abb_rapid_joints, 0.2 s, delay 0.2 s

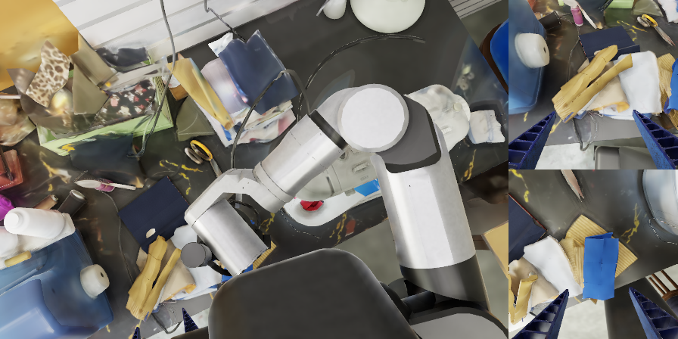R joints -109 -28 91 -119 -91 66 42, 184 30 127, 1 0 -100, -29 -96 0, 81. L joints 98 18 -20 -146 4 -10 92, 71 232 112, 77 6 -63, 8 -100 0, 103. Camera 176 -10 974, 18 -5 -98, -30 -96 0
T_ROB_R: MoveAbsJ [-108.9,-27.7,90.8,-118.7,-91.5,66.2,41.8], vmax, fine, tool0;
T_ROB_R: g_MoveTo 81.2;
T_ROB_L: MoveAbsJ [98.4,18.5,-20.1,-146.0,4.0,-9.9,92.4], vmax, fine, tool0;
T_ROB_L: g_MoveTo 102.9;

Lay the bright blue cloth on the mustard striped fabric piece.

Stop;
